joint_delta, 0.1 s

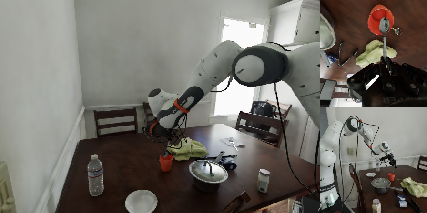R joints 9 34 -18 -97 -27 134 99, 683 -177 185, 4 -49 -87, 100 8 0, 12. Camera 179 566 581, 61 -77 -22, -78 -62 3

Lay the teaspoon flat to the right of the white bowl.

R504475498484498485495488
